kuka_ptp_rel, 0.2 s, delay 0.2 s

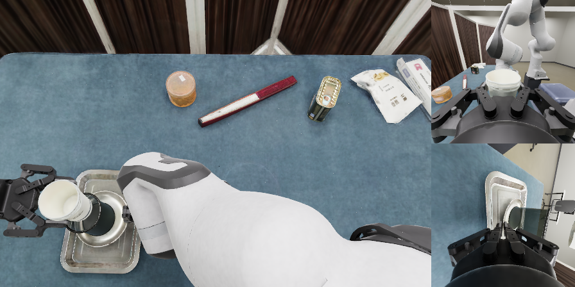R joints 24 27 26 -130 104 158 76, 331 208 49, -4 69 -72, -5 72 70, 5. L joints 7 12 38 -140 -52 73 116, 327 290 230, 6 -99 -14, -100 -6 0, 68. Camera 227 -5 848, 37 3 -93, 8 -100 1

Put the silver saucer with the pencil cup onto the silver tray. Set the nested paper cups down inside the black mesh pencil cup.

R: PTP_REL {A1 -0.18, A2 0.11, A3 0.02, A4 -0.03, A5 0.27, A6 -0.18, A7 -0.52}
R: GRIP(18.7)
L: GRIP(68.0)
